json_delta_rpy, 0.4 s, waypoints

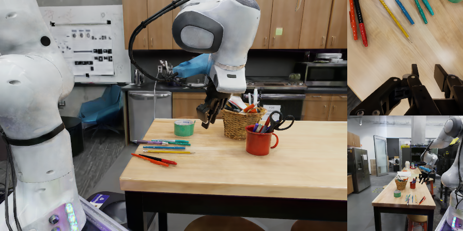R 387 -182 132, 28 38 -88, 96 -10 26, 26. Camera -199 -513 337, 76 60 -27, 62 -79 -1

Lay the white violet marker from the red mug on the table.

{"arm": {"position": {"x": 97.1, "y": -92.8, "z": 26.1}, "rotation": {"roll": -6.2, "pitch": 1.7, "yaw": -13.6}, "grip": 0.30}}
